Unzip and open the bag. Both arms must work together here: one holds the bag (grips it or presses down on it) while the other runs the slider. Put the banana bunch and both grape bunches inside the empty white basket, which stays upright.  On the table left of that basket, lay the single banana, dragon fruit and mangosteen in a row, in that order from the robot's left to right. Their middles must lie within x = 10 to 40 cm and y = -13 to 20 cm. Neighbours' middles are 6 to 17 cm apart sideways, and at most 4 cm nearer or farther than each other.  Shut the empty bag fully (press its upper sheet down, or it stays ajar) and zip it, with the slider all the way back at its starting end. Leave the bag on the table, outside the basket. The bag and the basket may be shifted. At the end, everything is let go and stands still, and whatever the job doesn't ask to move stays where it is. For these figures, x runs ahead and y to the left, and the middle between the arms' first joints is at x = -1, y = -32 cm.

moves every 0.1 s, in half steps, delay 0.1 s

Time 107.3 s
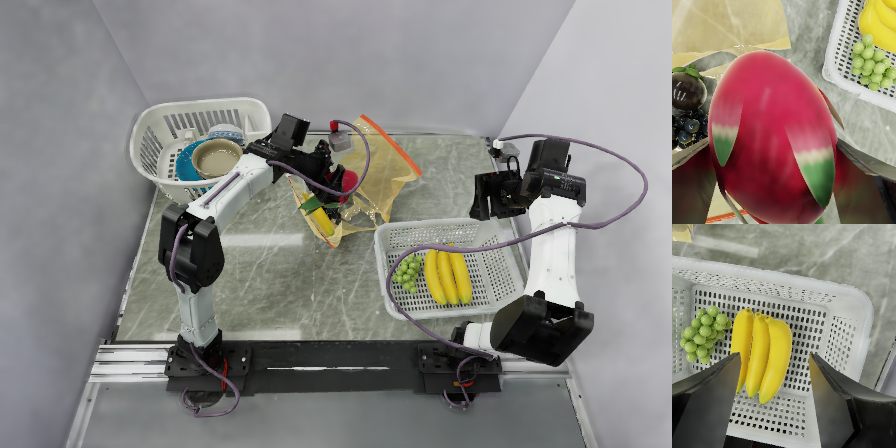C559 R590678364478582553597510523054 L507685386581556518536476410079

R408488520488488521500 L450484460508478486490
R427490515490490517500 L462476472510482487490
R427494515489492519500 L460472482515482487490
R425494516489492519500 L454480486515480487490
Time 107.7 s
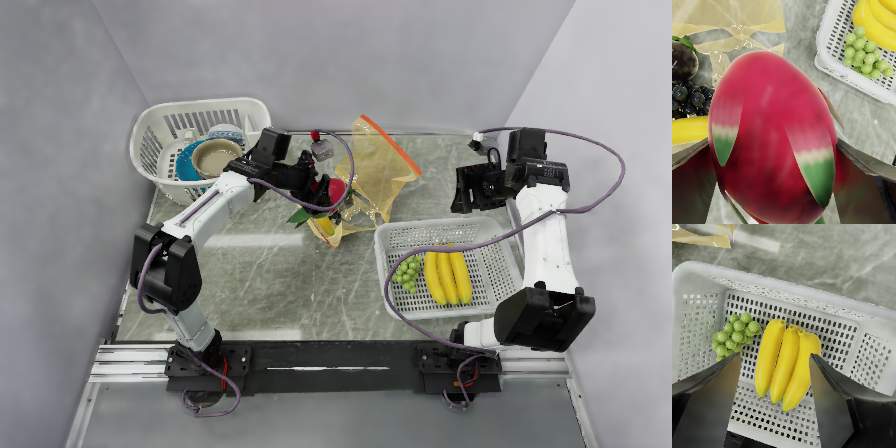C559 R579677367469582548594518529054 L498684377581553524543474413079

R410494523488488521500 L437502474509478491490
R425494516490490517500 L450500484508482493490
R427498520492492514500 L450496490510486492490
R427498522495492511500 L446502493511488494490
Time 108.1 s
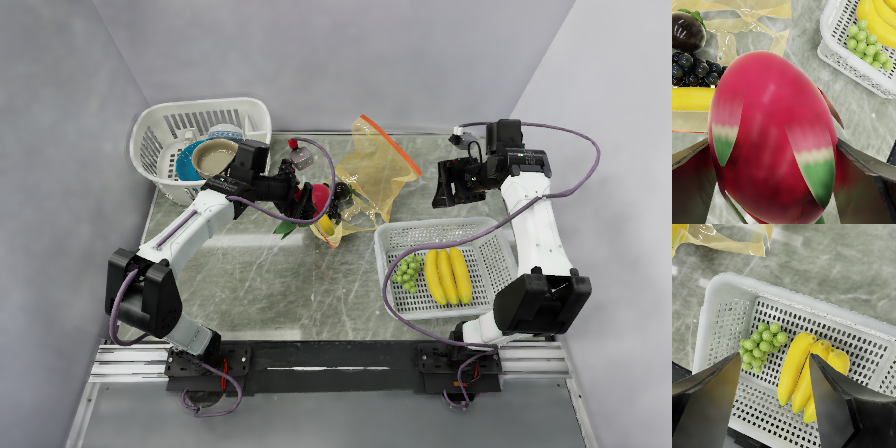C559 R568678370461582542590526534054 L489685372580552531549473417079

R412500530498490510500 L430520484509490495490
R430498530499492506500 L449512486509494495490
R435502537502494505500 L450512484511498494490
R435502543505494504500 L450516484511502496490
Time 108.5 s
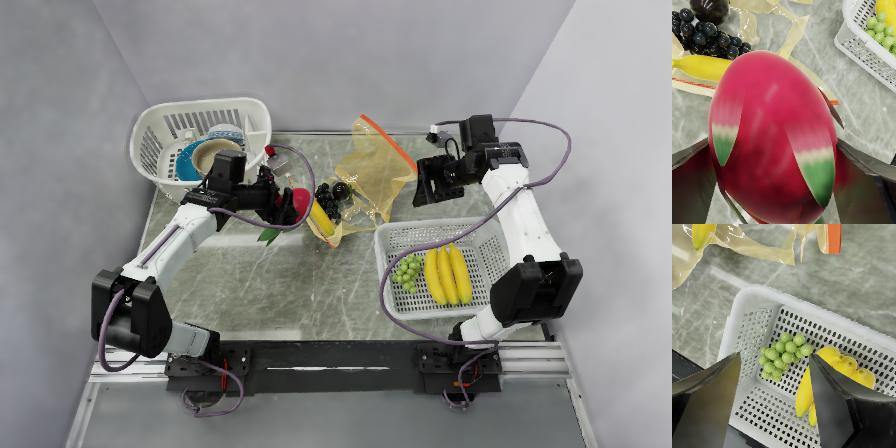C559 R556680373455582535587530539054 L477687370577551539557473422079

R422506550505492502500 L436528477509502495490
R436504544506494501500 L449520486508502497490
R438508544506496501500 L451524478508504497490
R439508547507498499500 L451526473506506496490
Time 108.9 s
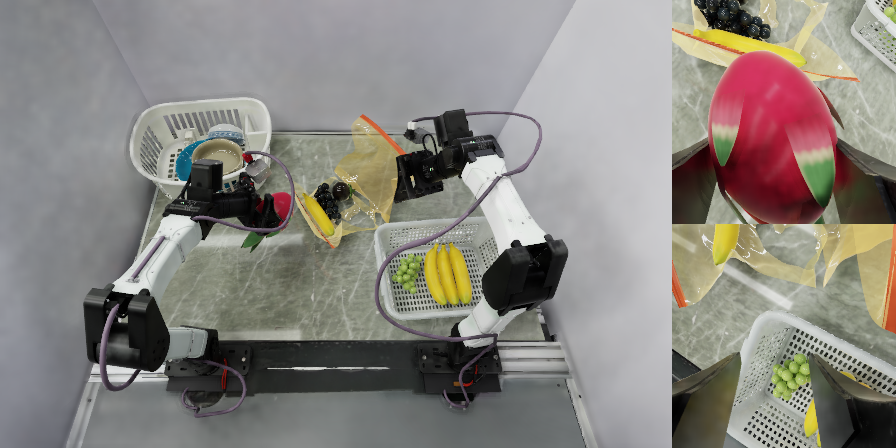C559 R545683377452582531584532545054 L466690368575550543561474425079

R428510553507496499500 L436534467506504496490
R439508547507496499500 L448528474503504497490
R444516547506496501500 L453528472505506498490
R448520551506496501500 L454530470504508495490
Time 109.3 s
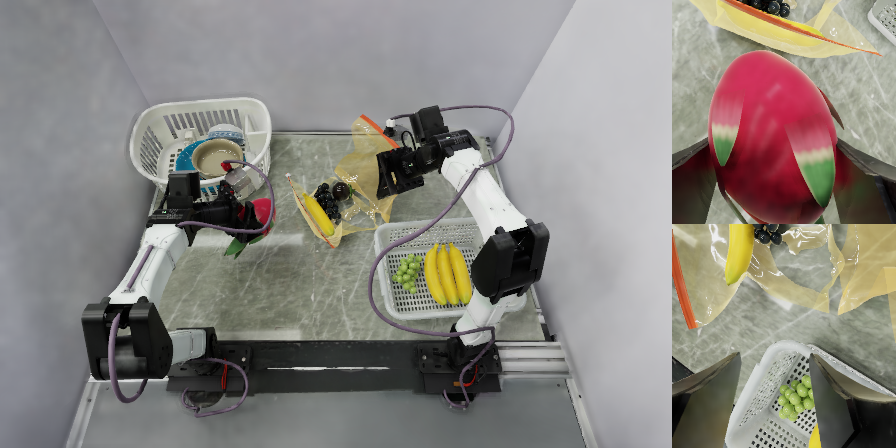C559 R535686382451582529581532549054 L455693365573550547564475427079

R436524559509494500500 L440538464504506495490
R445520550507494499500 L451532471504504495490
R449528549507498499500 L458530468504508495490
R458534554506502501500 L456530467504508495490
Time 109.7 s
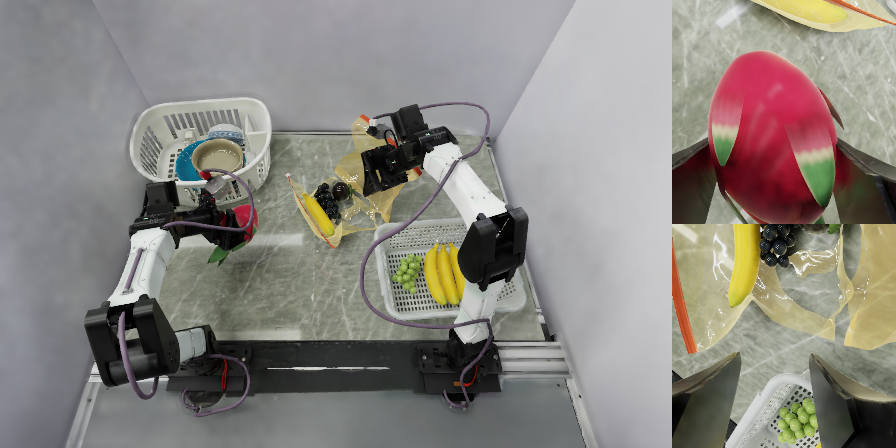C559 R528691388450582526579532552054 L444697363571550549567475430079

R455542565508504501500 L442534463502506495490
R463536553508504501500 L456534471501506494490
R462540555507504499500 L463540470501508494490
R465540559509504500500 L462540472503508493490
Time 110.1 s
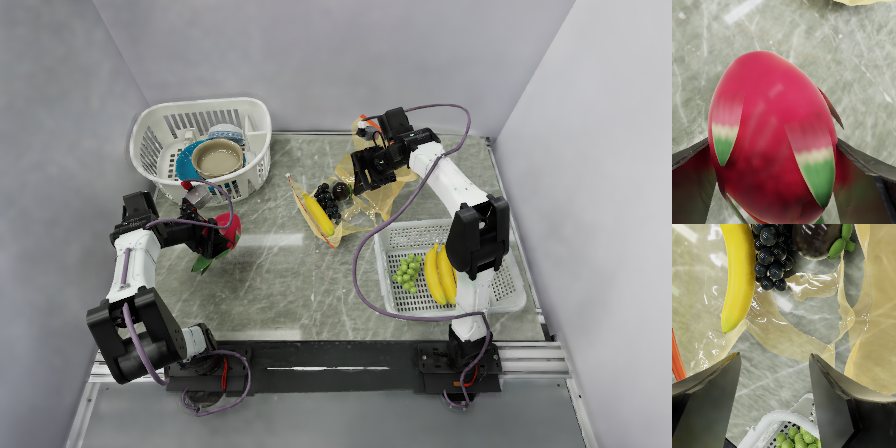C559 R522699394449582526579532552054 L434701359569551552569476432079

R460548570511504500500 L450542471506504492490
R469542554509504500500 L462534478504502491490
R467544553506504501500 L481548483506508492490
R467536553508504501500 L496558489508510493490
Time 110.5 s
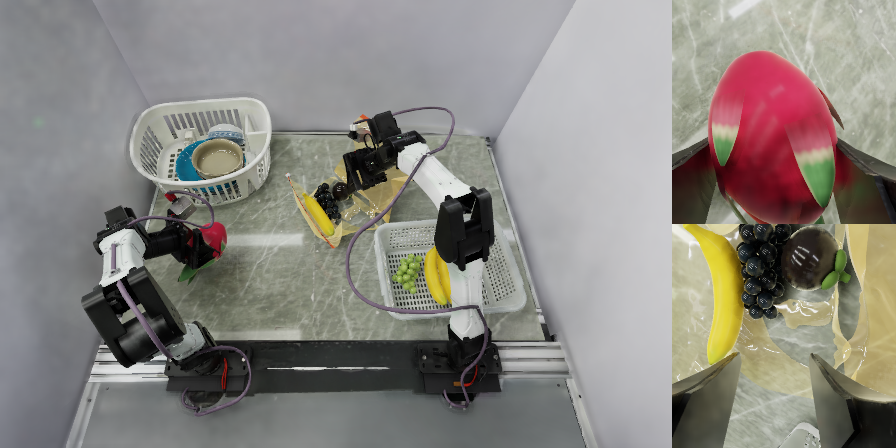C559 R518709400450583526579532552054 L423707355567552553571476434079

R465530559510504502500 L500566491506510492490
R475522541508502501500 L504570491504506491490
R484510526507502499500 L507558499508506493490
R490494517507502499500 L512548503509504495490
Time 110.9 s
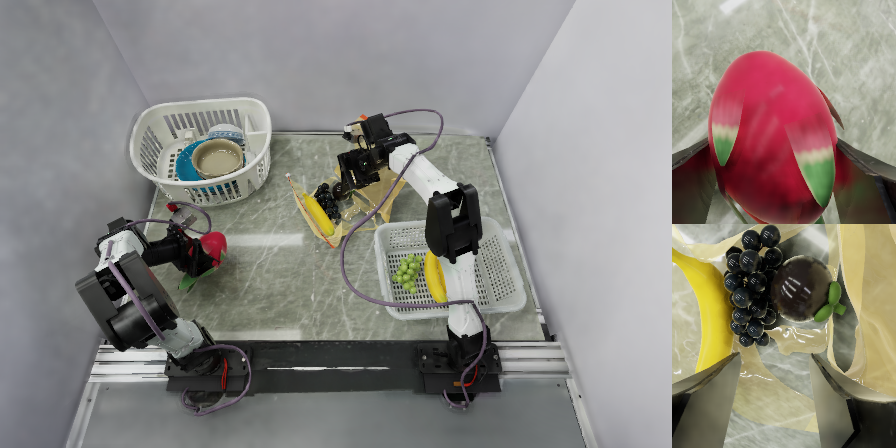C559 R515714406450582526579532552054 L422716353569552550569474432079

R491486516509502500500 L511536505510504493490
R491486516508502501500 L511532505510502493490
R492490512506502501500 L511528505508502493490
R492492512506502501500 L514530502506502492490
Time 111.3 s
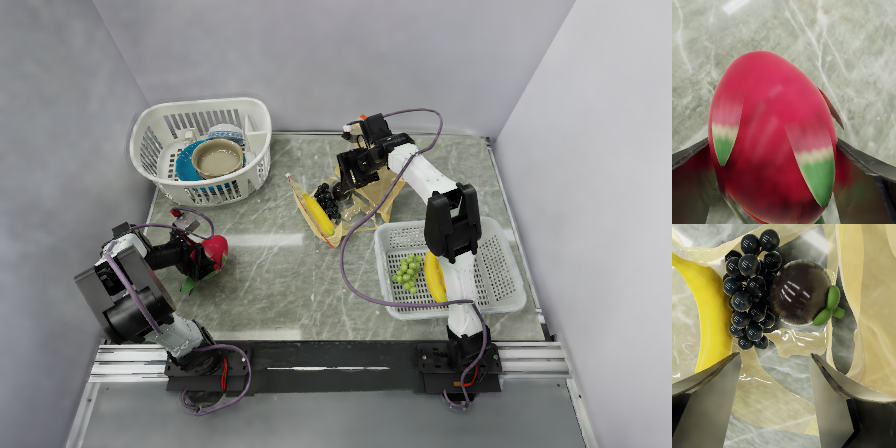C559 R514714406450582528579531552054 L422721354569552551569476431079

R496494509 L514528502506502492490
R498496505 L515528500504502491490
L516526498504502491490
L516522498504502491490
